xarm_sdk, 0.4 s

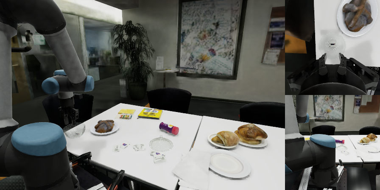R 310 395 100, 0 0 -100, 21 -98 0, 47. Camera -164 -453 512, 79 55 -28, 57 -82 -2
arm.set_servo_cartesian([309.6, 395.5, 100.2, 179.8, 0.2, 12.1])
arm.set_gripper_position(468)

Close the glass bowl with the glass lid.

arm.set_servo_cartesian([370.9, 343.2, 100.3, 179.8, 0.2, -1.3])
